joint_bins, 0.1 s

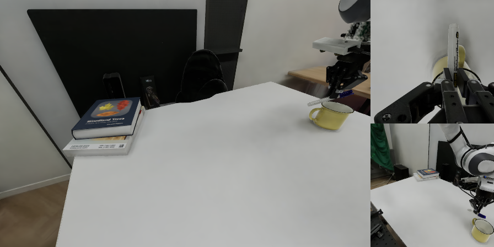R joints 11 29 -35 -119 24 140 79, 530 -237 145, -2 -1 -100, 88 -48 -1, 15. Camera 298 447 377, 75 -33 -58, -42 -91 -2

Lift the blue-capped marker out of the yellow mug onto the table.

120 131 141 128 150 130 115 0
